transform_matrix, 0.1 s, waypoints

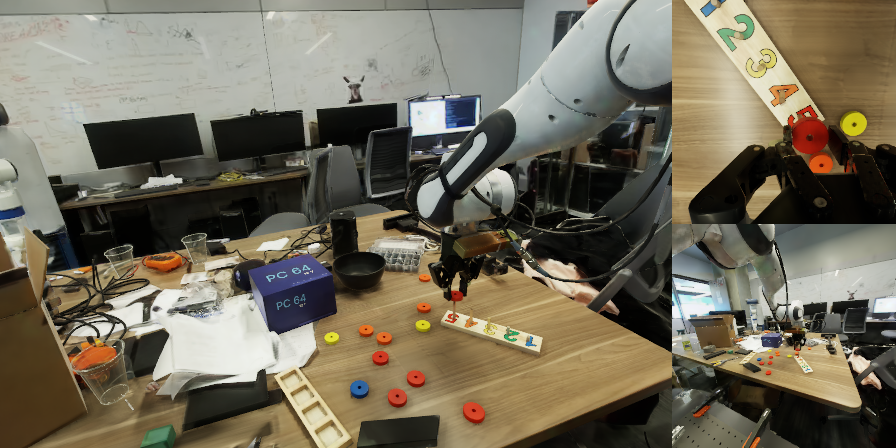R 703 -34 90, -2 0 -100, -5 100 0, 36. Camera 90 385 538, 92 -21 -33, -25 -96 -9
matrix: -0.999 -0.045 -0.015 0.703 -0.045 0.999 0.004 -0.034 0.015 0.005 -1.000 0.090; gripper: 0.036

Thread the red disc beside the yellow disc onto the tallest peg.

matrix: -0.999 -0.047 -0.001 0.706 -0.047 0.999 0.002 -0.034 0.001 0.002 -1.000 0.077; gripper: 0.000
